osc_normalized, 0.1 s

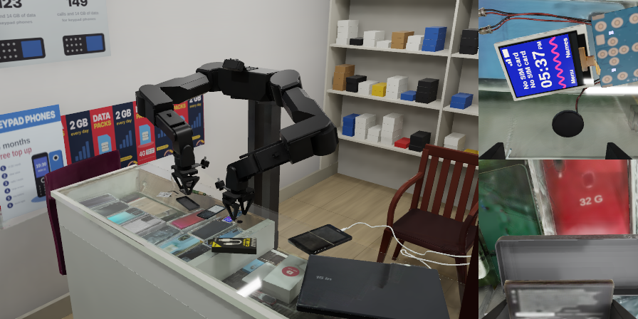R 519 24 58, -1 0 -100, 26 97 0, 52. L 510 289 36, -1 0 -100, -100 2 1, 54. Base. Camera 1608 1240 772, -71 -61 -34, -65 76 0

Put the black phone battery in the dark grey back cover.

[0.000, 0.000, 0.000, 0.000, 0.000, 0.000, 0.78, 0.010, 0.004, -0.003, 0.003, -0.013, -0.002, -0.07, 0.000, 0.000, 0.000]
